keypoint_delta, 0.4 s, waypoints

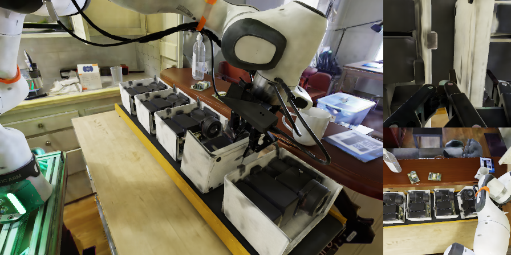R 147 321 469, -18 97 16, -57 -23 78, 40. Camera 496, 2 49 87, 100 -3 0

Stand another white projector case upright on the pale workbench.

R496505500503498505508501498
